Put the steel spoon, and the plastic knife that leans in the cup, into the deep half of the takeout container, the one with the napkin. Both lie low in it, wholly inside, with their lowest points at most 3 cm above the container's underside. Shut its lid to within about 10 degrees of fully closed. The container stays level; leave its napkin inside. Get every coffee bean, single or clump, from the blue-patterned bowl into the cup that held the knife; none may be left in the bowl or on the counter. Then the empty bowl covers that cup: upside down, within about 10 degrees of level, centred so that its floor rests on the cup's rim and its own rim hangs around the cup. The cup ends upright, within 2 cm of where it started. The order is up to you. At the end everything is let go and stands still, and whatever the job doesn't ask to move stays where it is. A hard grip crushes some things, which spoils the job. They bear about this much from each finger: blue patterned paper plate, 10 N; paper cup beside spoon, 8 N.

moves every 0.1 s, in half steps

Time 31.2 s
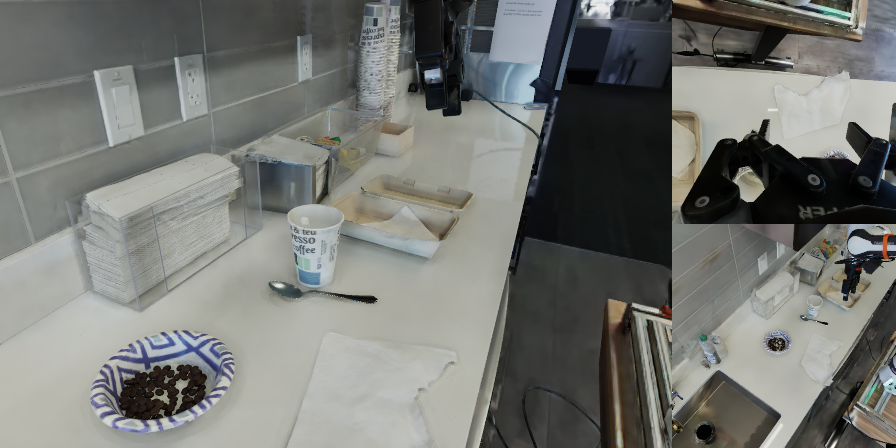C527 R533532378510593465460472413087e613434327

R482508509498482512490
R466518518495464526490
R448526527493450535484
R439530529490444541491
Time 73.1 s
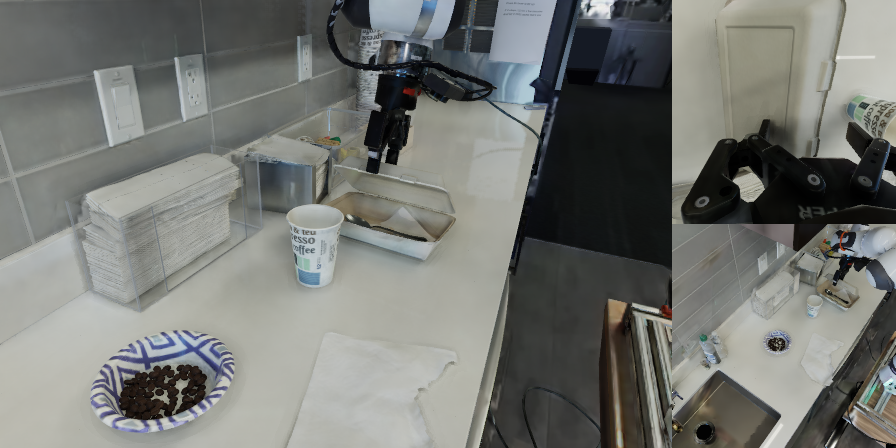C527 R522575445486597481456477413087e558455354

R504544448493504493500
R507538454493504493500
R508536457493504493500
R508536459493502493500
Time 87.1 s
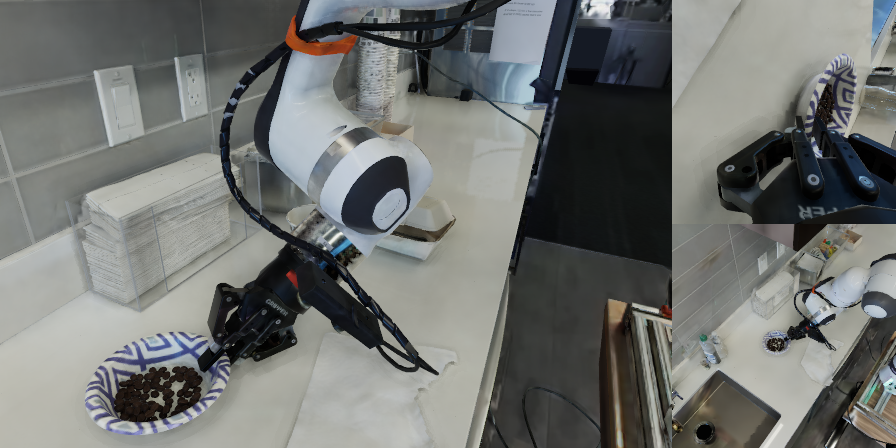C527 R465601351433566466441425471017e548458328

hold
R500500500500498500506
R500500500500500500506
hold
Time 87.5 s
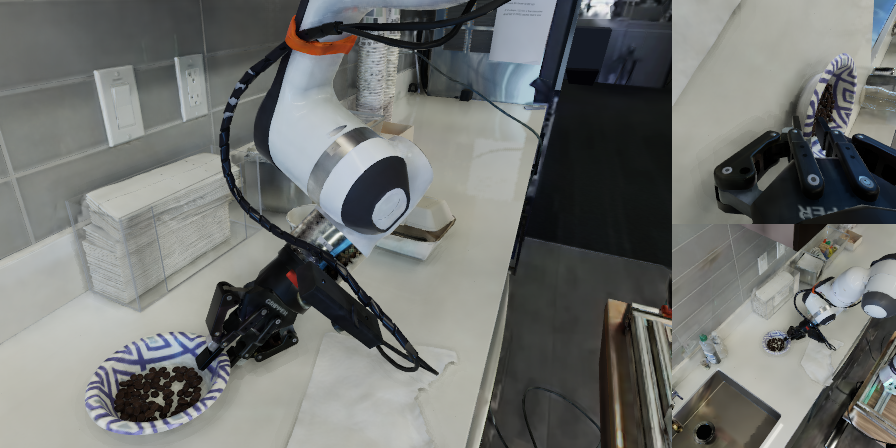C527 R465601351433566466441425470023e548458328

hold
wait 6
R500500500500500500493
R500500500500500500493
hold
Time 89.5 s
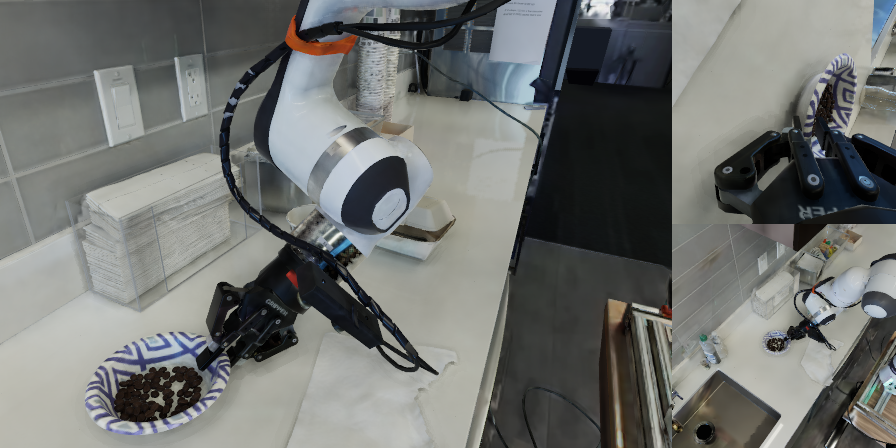C527 R465601351433566466441425470022e548458328

hold
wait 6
R500500500500500500495
R500500500500500500495
hold
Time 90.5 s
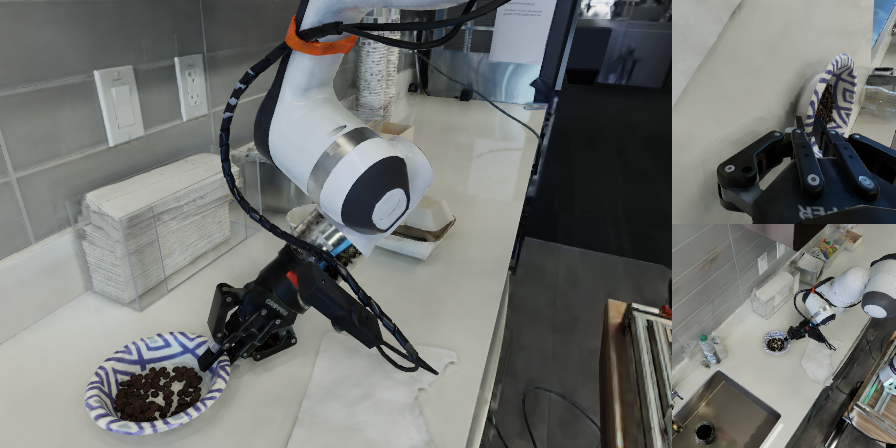C527 R465601351433566466441425470017e548458328

hold
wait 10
R500500500500500500493
R500500500500500500493
R500500500500500500495
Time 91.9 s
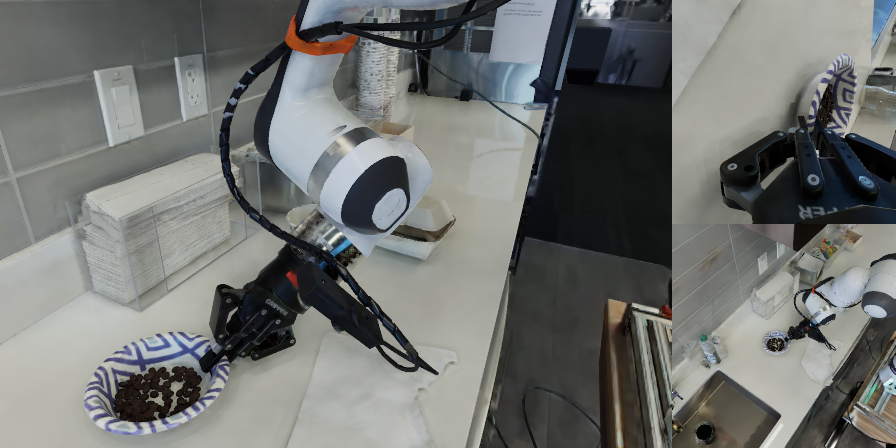C527 R465601351433566466441425470011e548458328

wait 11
R500496500
R500492500
R500482500
R500474500
R500456500
R502442498
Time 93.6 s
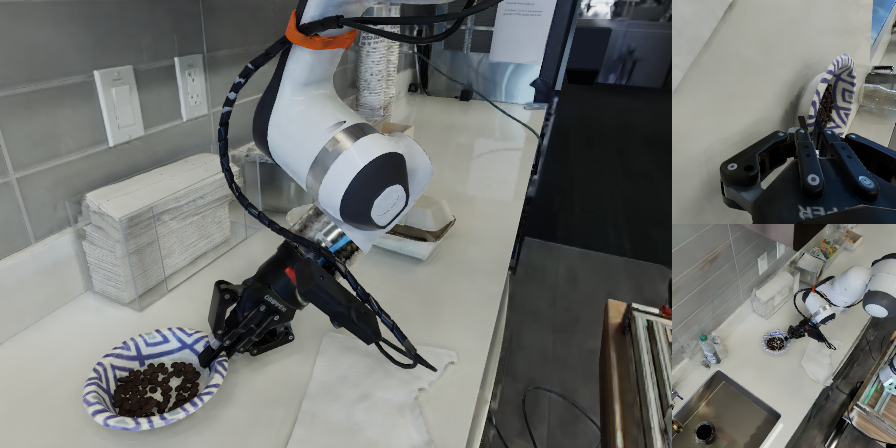C527 R464599352432566467442425470011e549457328

R505448495
R510460492
R514474491
R516486491494500497500
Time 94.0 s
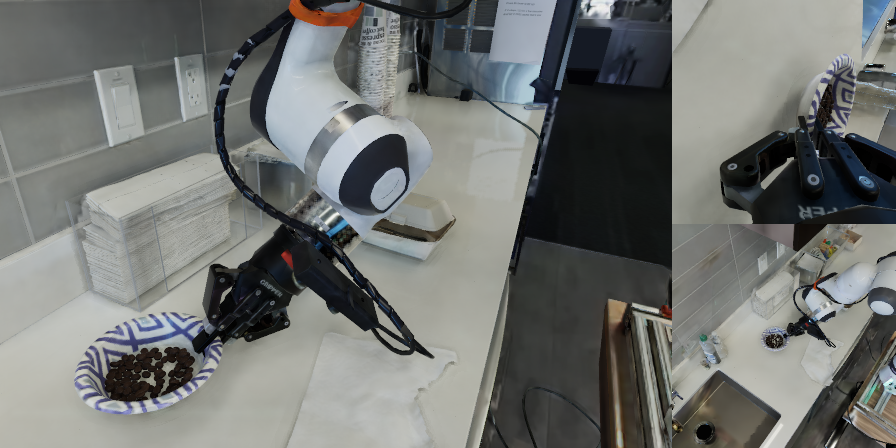C527 R463595352431565468443424469011e552454328

R514492491495498495500
R514492491495498495500
R509490494
R507490497
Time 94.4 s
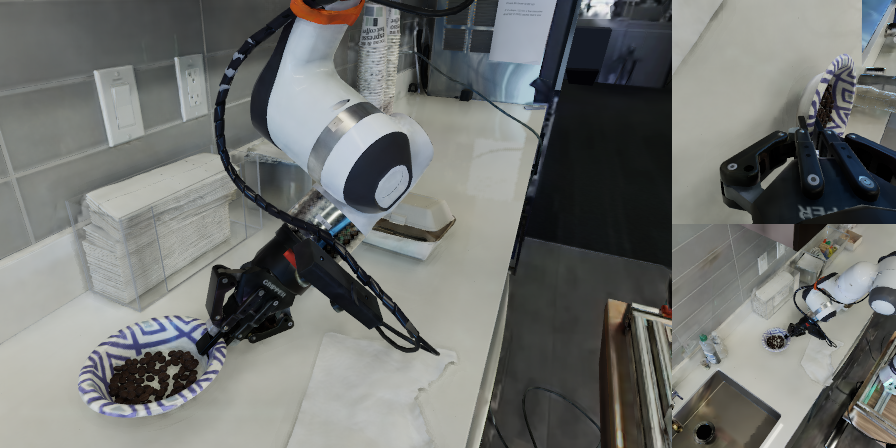C527 R465594351433566466441425470011e552453328

R504492499
R502496498
hold
R499502496
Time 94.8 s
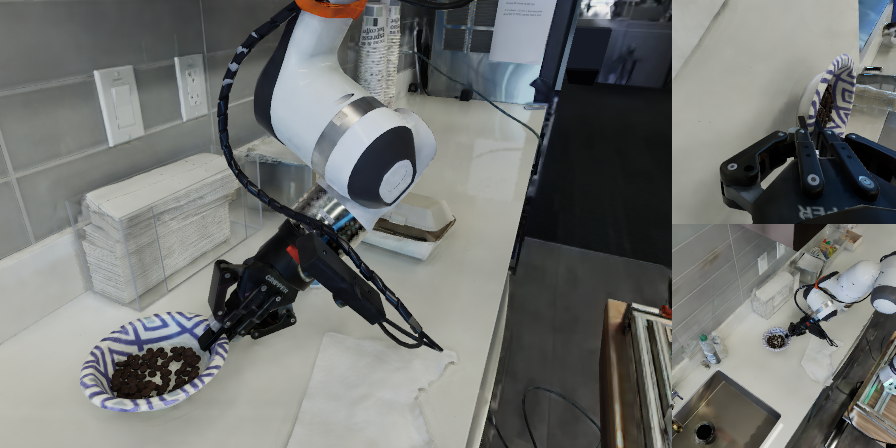C527 R465593351433566466441425470011e554452328

R498502498
hold
hold
R498504502
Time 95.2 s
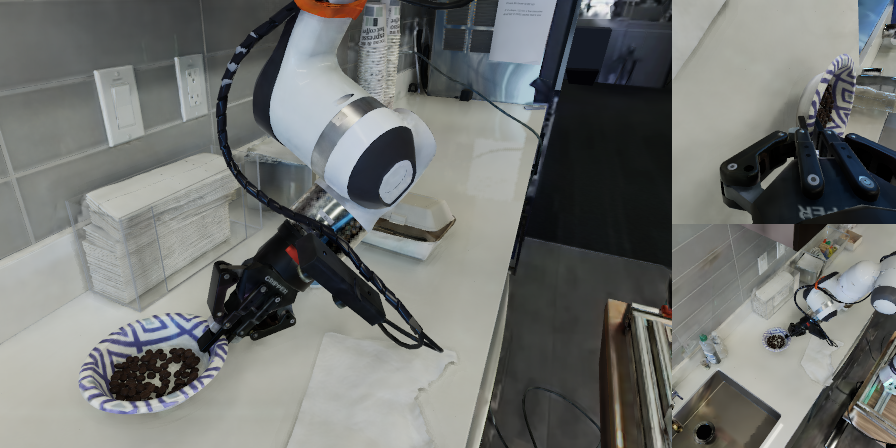C527 R465593351433566466441425470011e554452328

R498504502
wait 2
R515472519500506502500
R532442537500510502500
R547412552499514504500
R558388558499518504500
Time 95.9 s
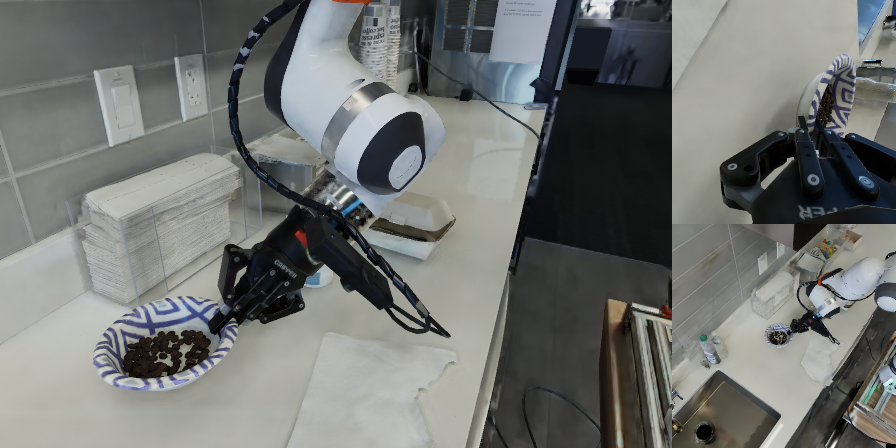C527 R468589356432567469440425472011e558449329

R563376555497518506500
R565374551495520507500
R564388547488522508500
R563402545484524507500
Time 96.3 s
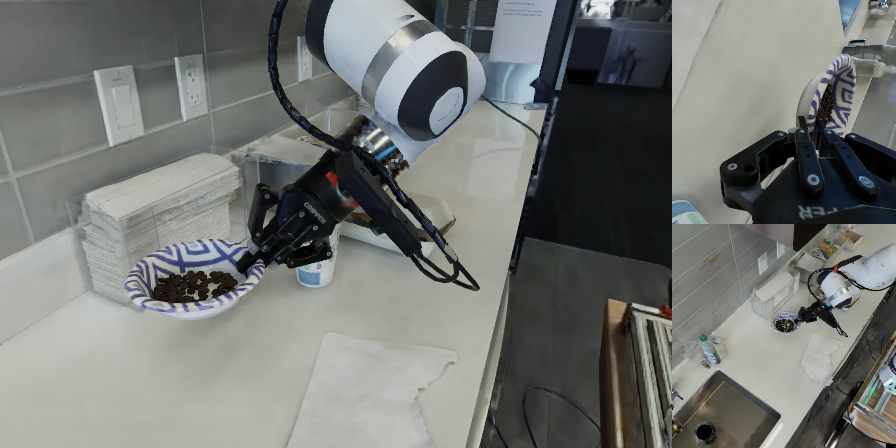C527 R476573365428565474438424480011e574441333

R561428542474528507500
R557446542468532506500
R553464541460534506500
R549474540456534508500
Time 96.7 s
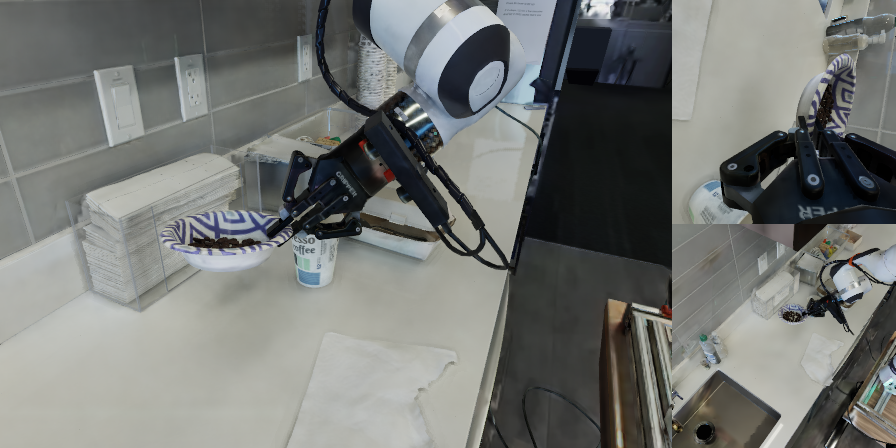C527 R484567373424560478438422502011e585437336

R545478539453536509500
R543478541453536509500
R541476541453538509500
R539474542453538511500
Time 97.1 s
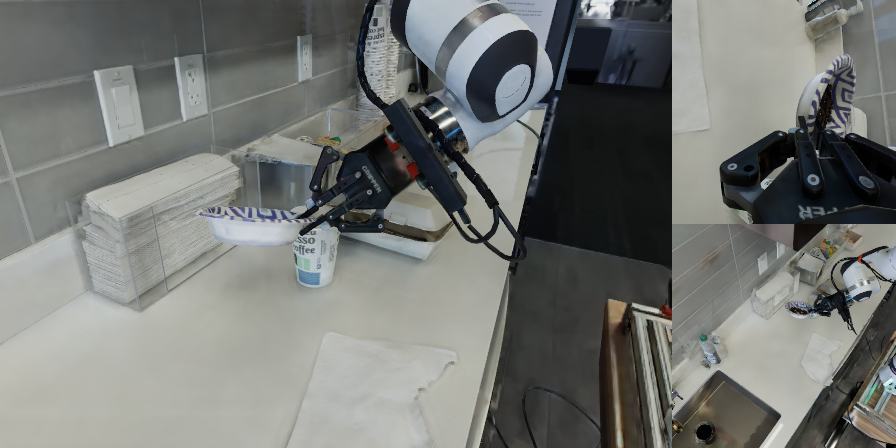C527 R491567379419555479441425531011e587437338

R537472542453538511500
R536472544453540513500
R533472541457538512500
R527472538461534511500
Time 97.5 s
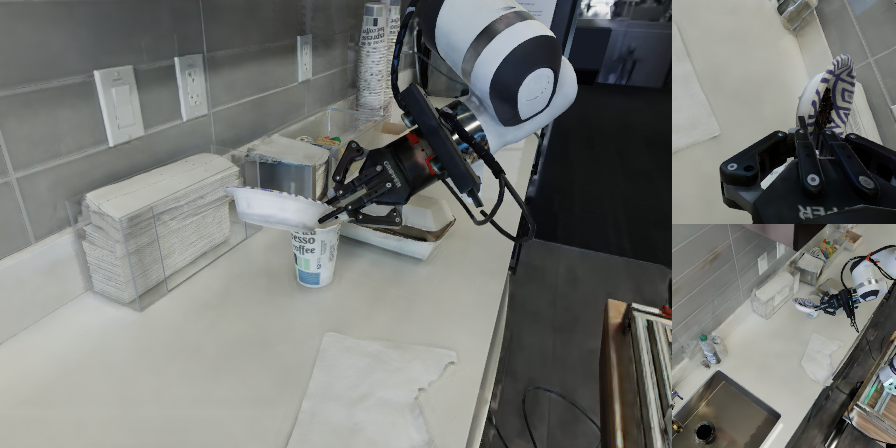C527 R497566385415550483450434556011e590437340

R520474532469528510500
R515474527473524511500
R510476522480520510500
R507478518486516511500
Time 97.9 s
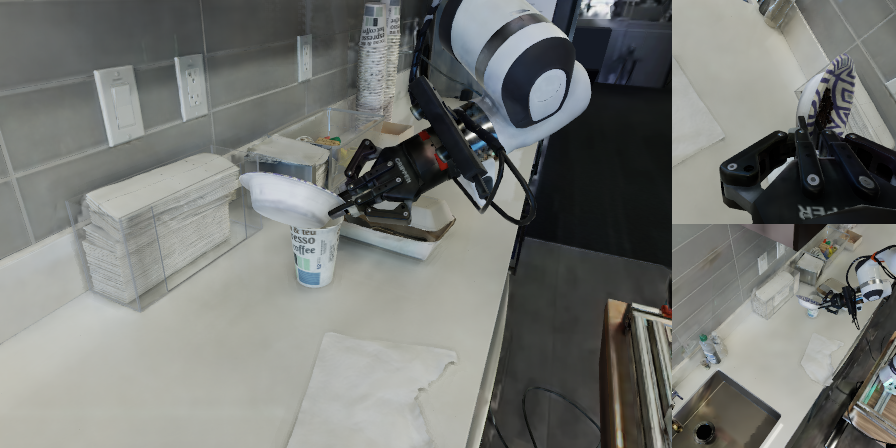C527 R500565388413547486457441569011e591436341

R504478513492510511500
R500478510494508509500
R498478510496506509500
R497478507498506508500
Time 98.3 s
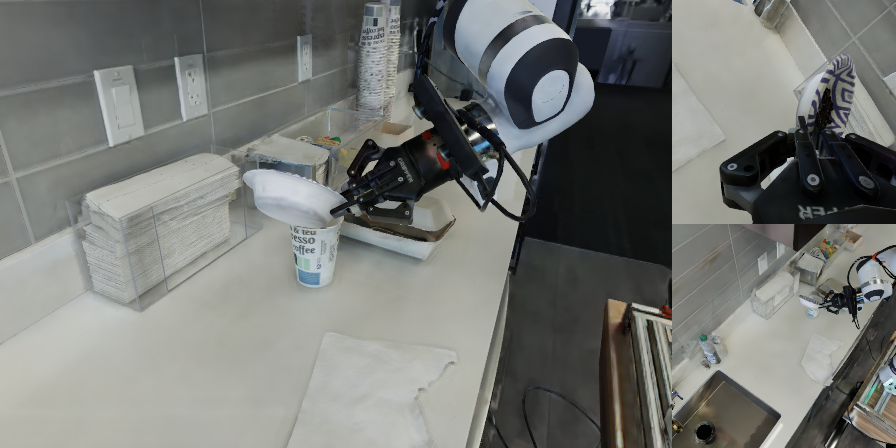C527 R500565388412546486459443571011e591436341

R497480507498504508500
R498482508498504508500
R499488504501502506500
R500494502
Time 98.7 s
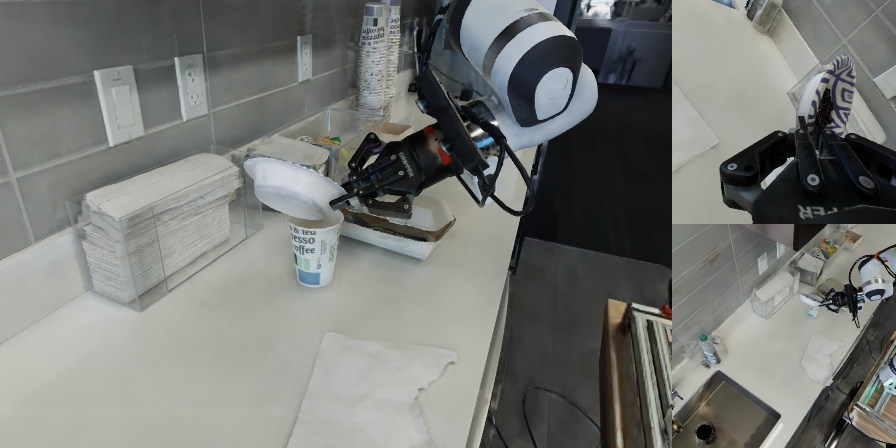C527 R500562390410543488463442573011e593436341

hold
R499502496
R498504498
R498504498
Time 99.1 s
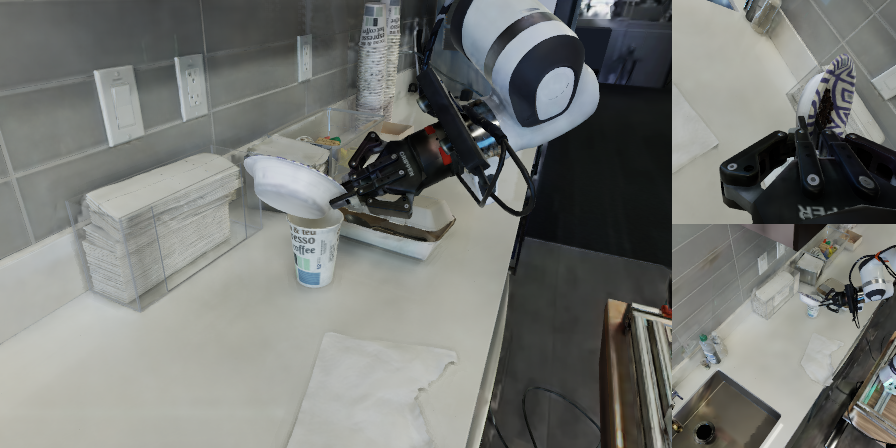C527 R500562389410542488463442573011e593436341

hold
hold
R502504502
R502504502
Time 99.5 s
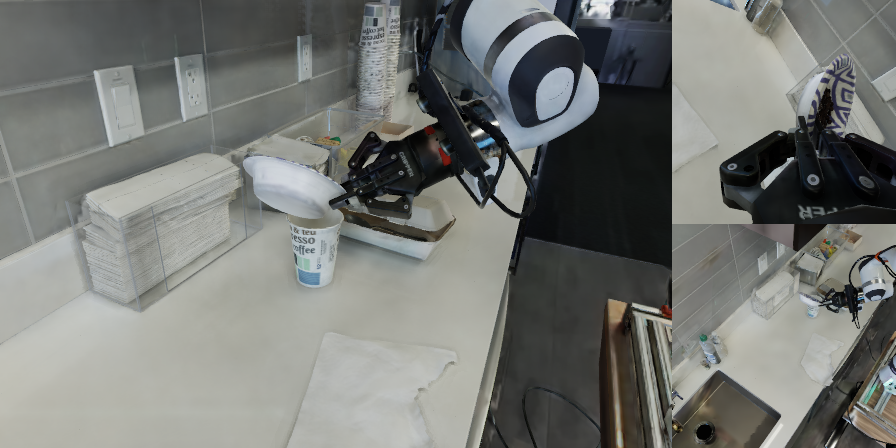C527 R500562389410542488463441572011e593436341

R502504502
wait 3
R498502502491504502500
R495500503485510505500
R495498505476514508500
R493498505471514511500
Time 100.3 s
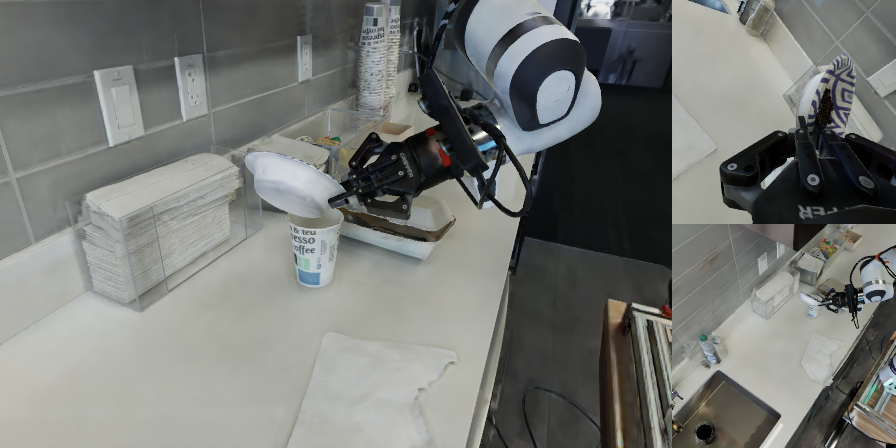C527 R499562390408539490468444576011e592436341

R493498505469514510500
R495498507469514510500
R496498509469514510500
R496496509469514512500
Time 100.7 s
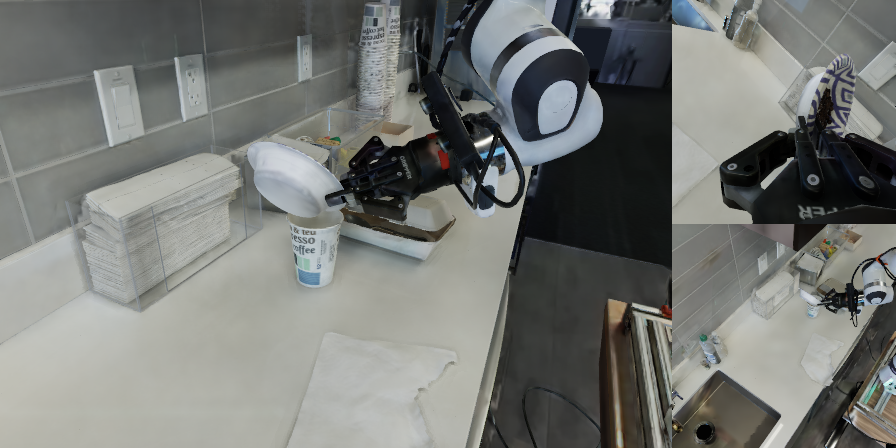C527 R499561390406532491476452585011e589437342

R498494510469514512500
R500494510469512512500
R500494510469512512500
R502494513469512512500
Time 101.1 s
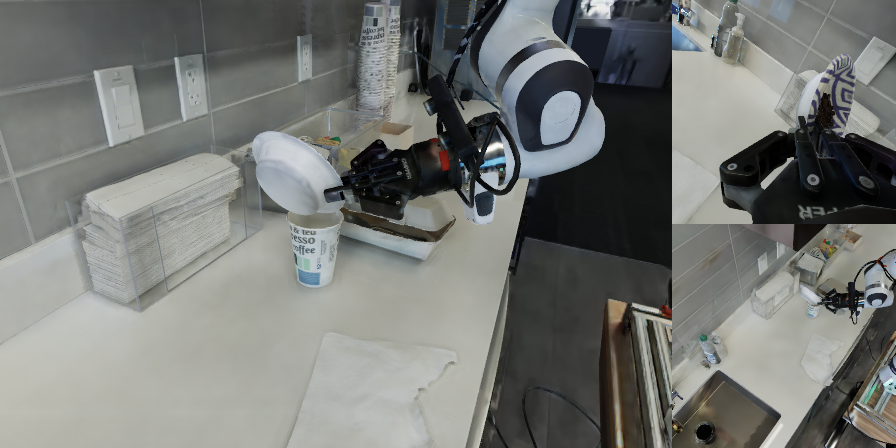C527 R498560391403525494484462591011e586438343

R502494513469510512500
R502494511469510514500
R502494511469508514500
R504496511469508514500
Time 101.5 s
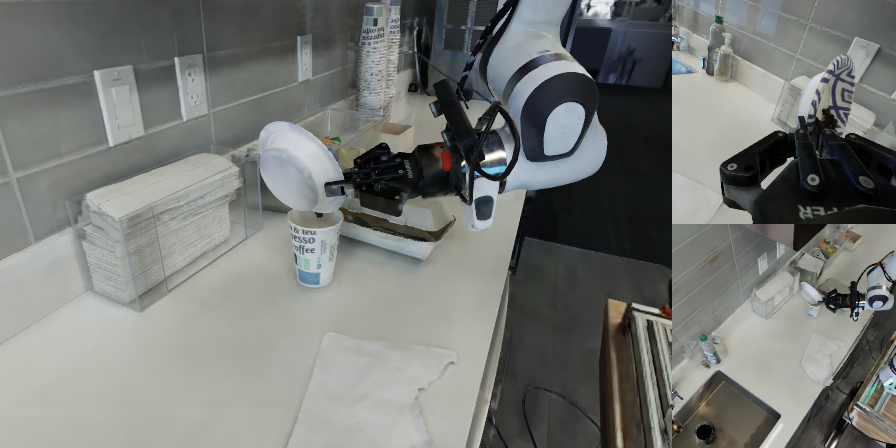C527 R499558392401516496491473596011e582440345

R504498511469508512500
R504498511469508512500
R502498511469506514500
R502496509469506514500
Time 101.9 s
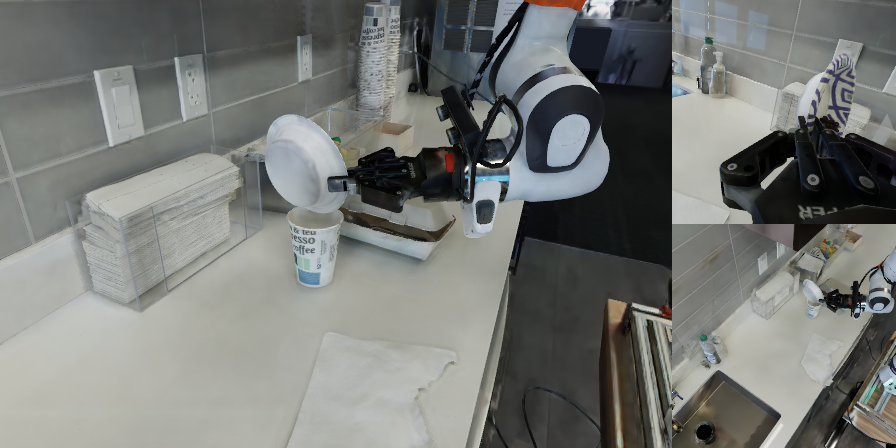C527 R499557394400509499497484599011e578442347

R502498509469506514500
R502498509467506512500
R502498509465504512500
R502496509464504509500
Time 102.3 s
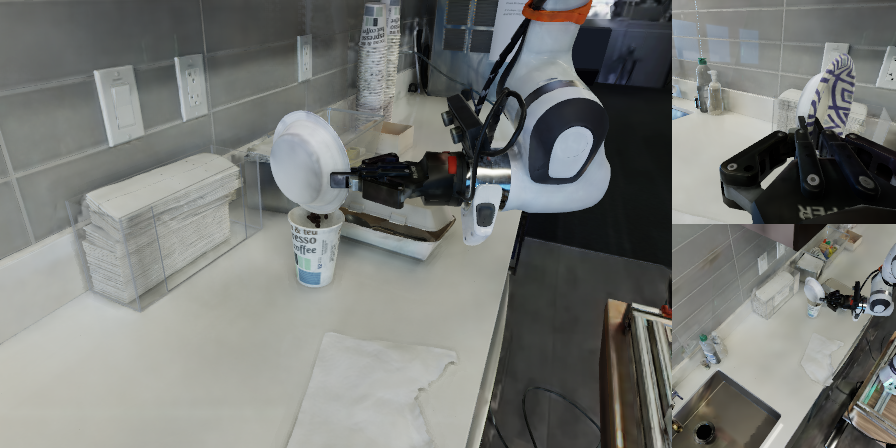C527 R500556396400502502502497600011e575443349

R504494509460504508500
R504494509458506508500
R506490509453506509500
R508490510451506509500
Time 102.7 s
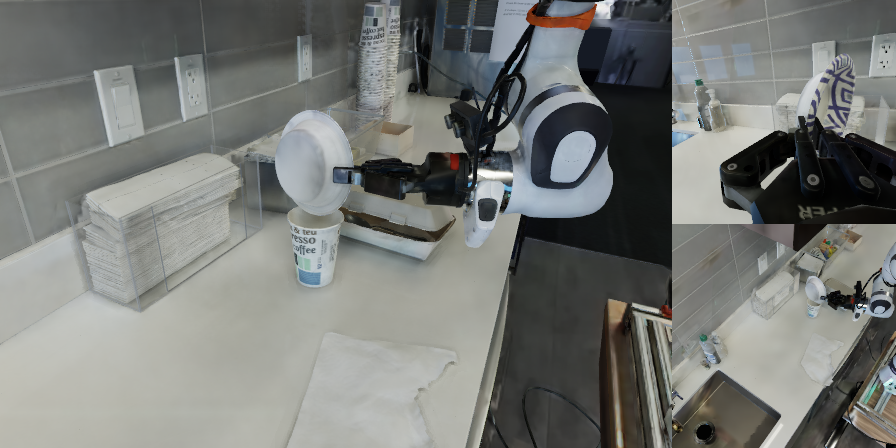C527 R501555397400499505505512599011e574444350

R510490512447506510500
R509488514443508509500
R509488514441508511500
R512486512441506511500
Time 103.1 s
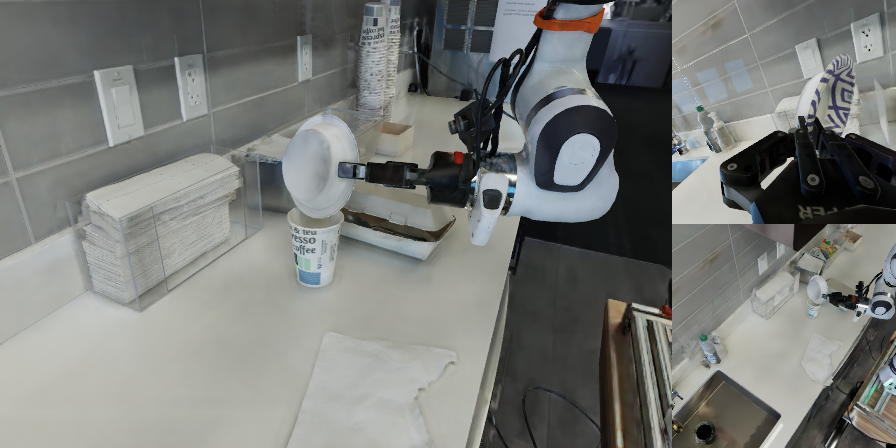C527 R503555400401497510508538592011e575444351

R512486511438506512500
R514484511438508514500
R514484511438508514500
R513484509438508516500
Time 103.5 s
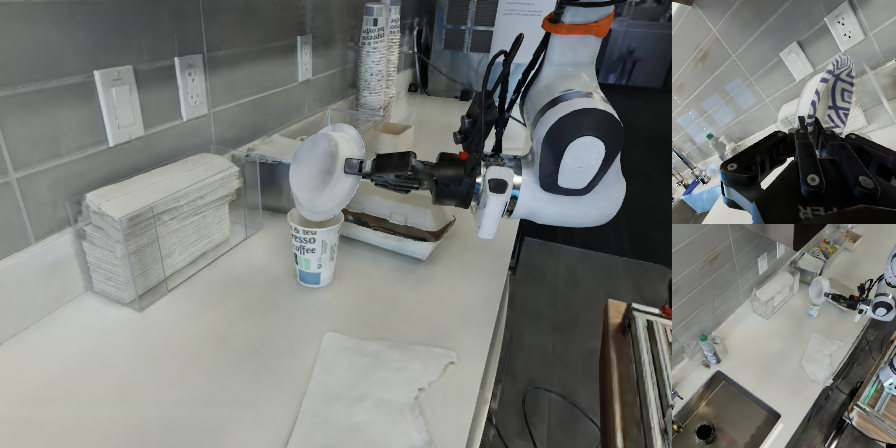C527 R505554403401495516510563577011e575444352

R507484505438506516500
R504484503439506519500
R498484498439506519500
R493486497439506519500
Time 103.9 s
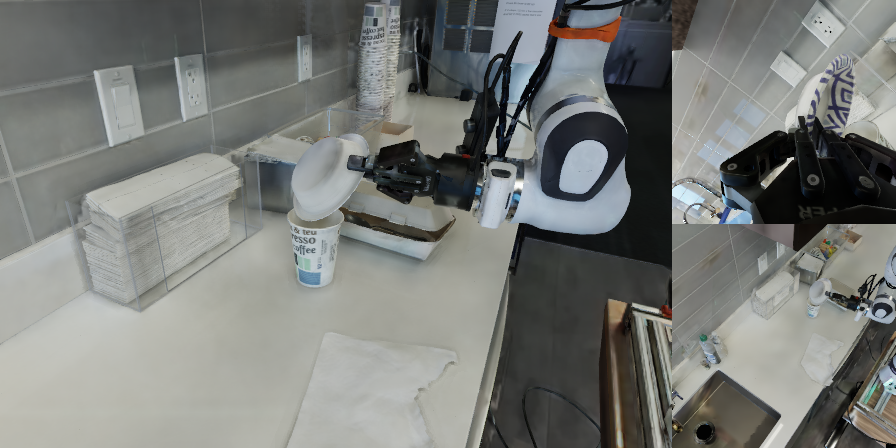C527 R506554404403493521507582557011e576444352

R489492496439506519500
R486494497439506519500
R484502501441506519500
R483506505448504518500
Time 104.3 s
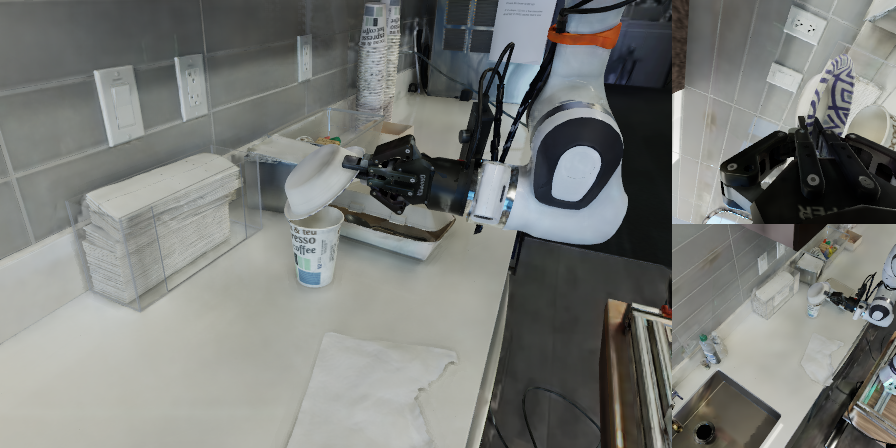C527 R504554404404492528501594533011e575444351

R483512505454502516500
R489512504467500510500
R489514506472500509500
R486514508474500509500
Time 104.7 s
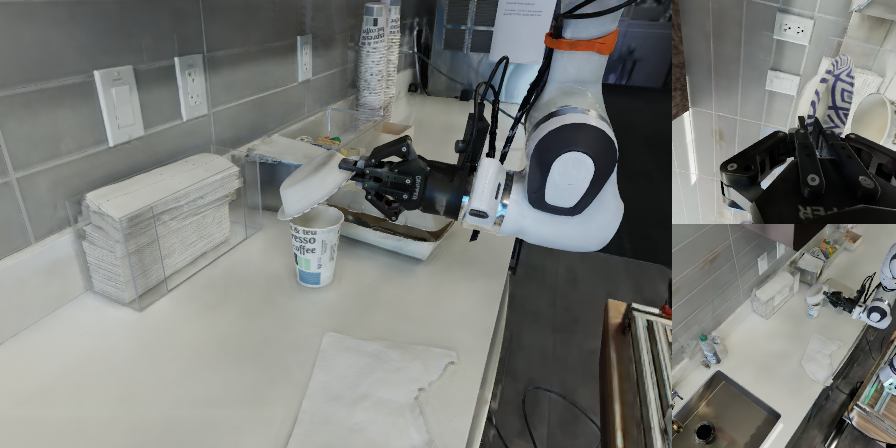C527 R503555405405492531497598518011e574445352

R482516509471500511500
R480518510469500510500
R480518508474498507500e486514518
R484514507482498507500e491510515
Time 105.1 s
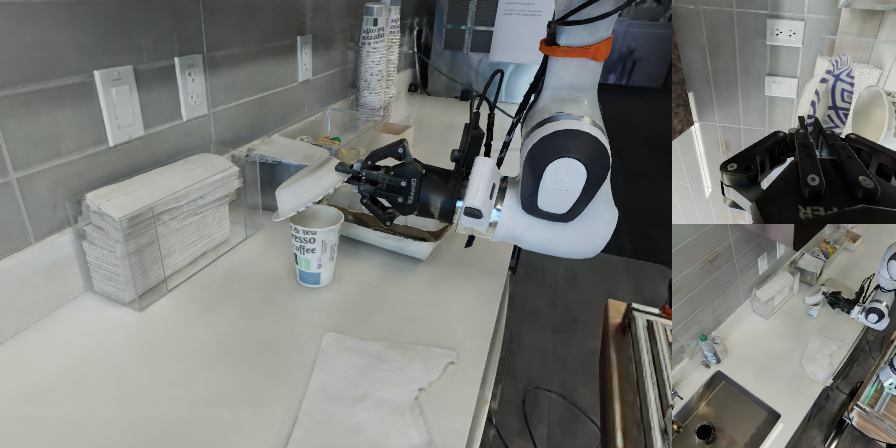C527 R502557405406491533493600507011e572446353

R488510508489498504500
R490506508491498502500
R491504506493498503500
R489504504493496503500
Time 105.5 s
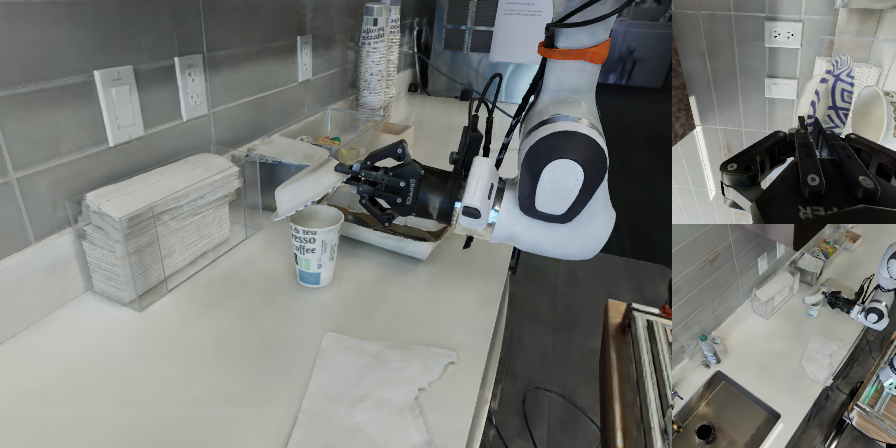C527 R502557406406491533492600505011e572447354

R489506502494496501500
R494506501
R496504499
hold
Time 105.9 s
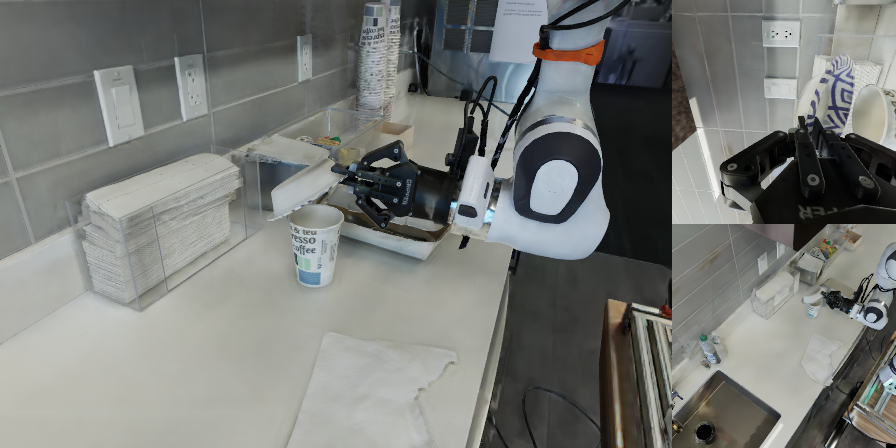C527 R501558406406491533491600503011e571447354

hold
hold
hold
hold
hold
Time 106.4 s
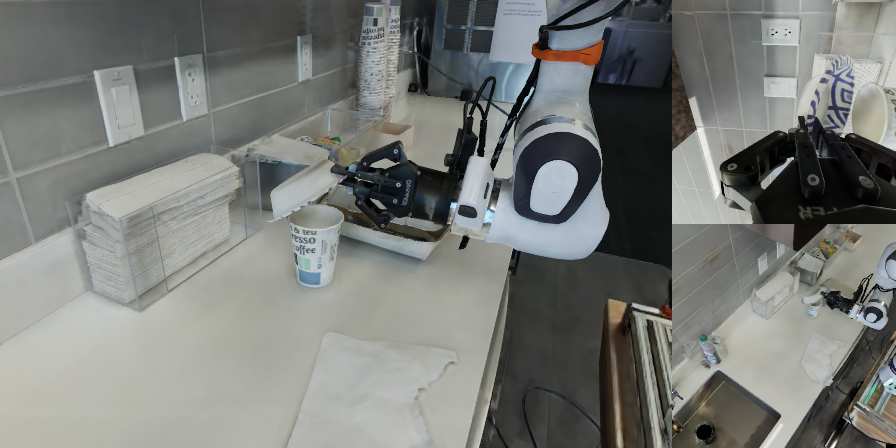C527 R501558406406491532491600502011e571447354

hold
hold
hold
hold
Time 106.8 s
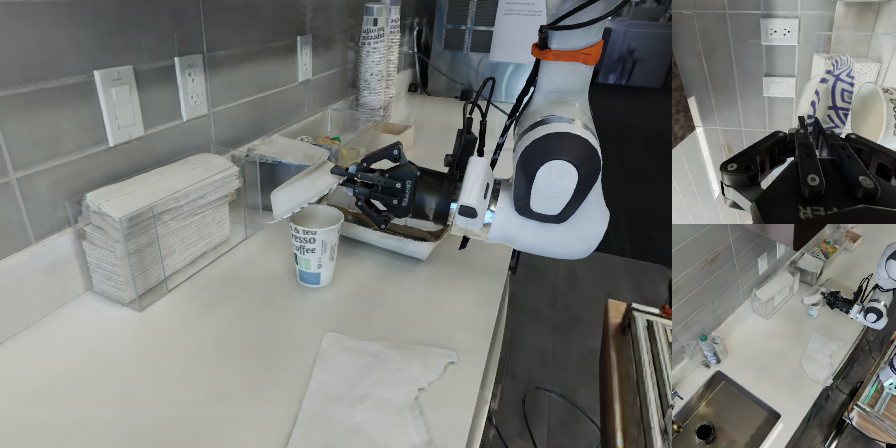C527 R501558406406492532492600502011e571447354

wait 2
R506508499
R510518500
R515530497
R517538497
R515536495
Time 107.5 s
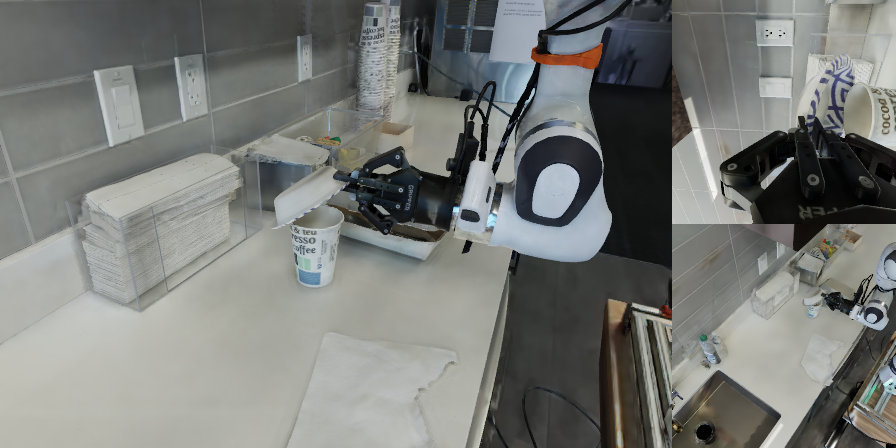C527 R502561406406493532493600501011e570448356

R513532494
R511528494
R509524496506500503500e481530535
R509522496506500503500e485528534
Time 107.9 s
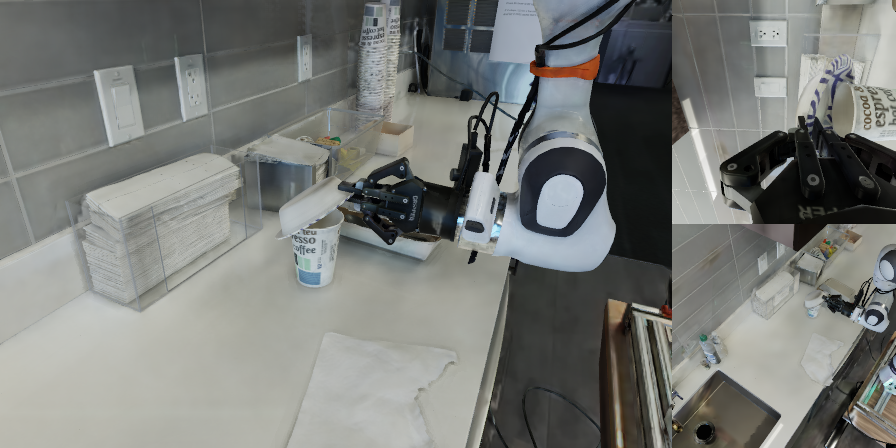C527 R504565405406494532494600500011e568451358

R507518495506500503500
R507514497505500505500
R503512494505500505500
R499510494505500505500
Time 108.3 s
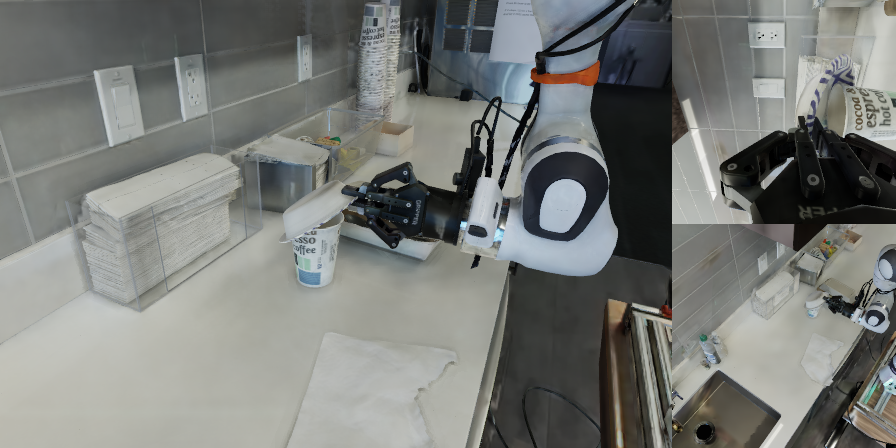C527 R505566406406494533494600500011e567452360

R499508494506500503500
R497506493506500503500
R499504494506500503500
R499504494505500505500
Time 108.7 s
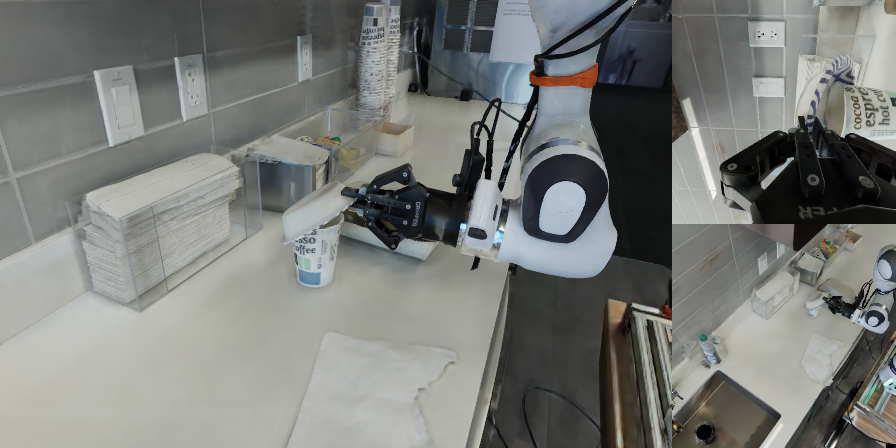C527 R505567405406493532493600501011e567453361

R499506496
R500506498
R500506500
hold
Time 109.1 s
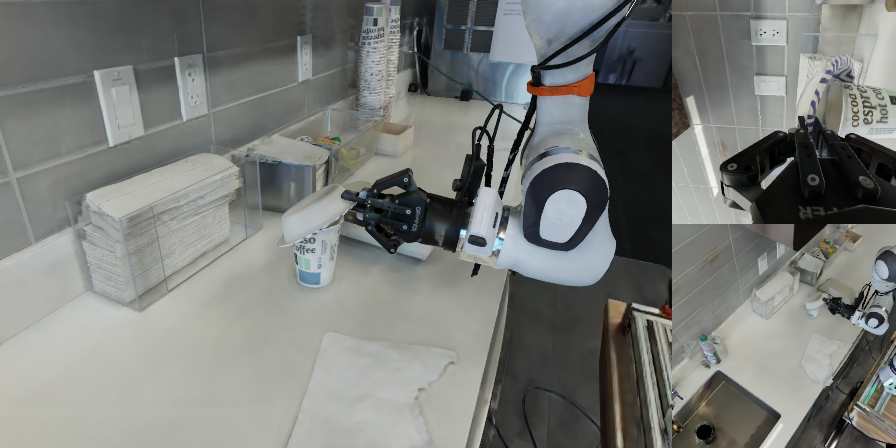C527 R505568404406491532492600503011e565455362

hold
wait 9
R500498498
R502500498
R505500497500500498507
